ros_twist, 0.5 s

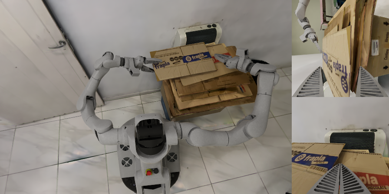R 522 -521 893, 79 44 -42, 44 -89 -12, 0. L 482 -98 874, 8 -92 -37, -4 37 -93, 99. Camera -195 30 1735, 46 -3 -89, -8 -100 -1

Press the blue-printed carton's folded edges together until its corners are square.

right_twist: {linear: {x: -0.002, y: 0.002, z: -0.013}, angular: {x: 0.00, y: 0.00, z: 0.00}}
right_gripper: {position: 0.000}
left_twist: {linear: {x: 0.008, y: -0.016, z: 0.008}, angular: {x: 0.20, y: 0.01, z: 0.01}}
left_gripper: {position: 0.111}
